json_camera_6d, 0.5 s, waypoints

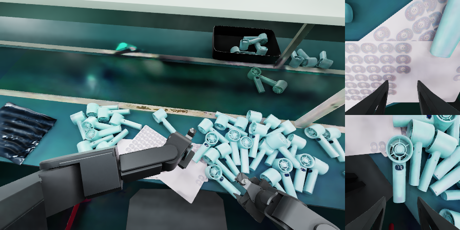R 231 252 518, -25 12 96, 68 -69 26, 47. L 20 176 618, -1 51 86, 82 50 -29, 44. Base. Camera 674, 0 -50 -87
{"right": {"position": [0.231, 0.252, 0.518], "rotation": [-0.689, -0.718, -0.096, 0.678, -0.686, 0.263], "gripper": 0.047}, "left": {"position": [0.020, 0.176, 0.618], "rotation": [0.578, -0.702, 0.416, 0.816, 0.501, -0.289], "gripper": 0.044}, "base": [0.000, 0.000, 0.000]}

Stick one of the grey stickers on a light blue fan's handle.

{"right": {"position": [0.231, 0.252, 0.517], "rotation": [-0.691, -0.716, -0.103, 0.675, -0.689, 0.262], "gripper": 0.048}, "left": {"position": [0.023, 0.179, 0.636], "rotation": [0.561, -0.723, 0.403, 0.827, 0.482, -0.288], "gripper": 0.044}, "base": [0.000, 0.000, 0.000]}
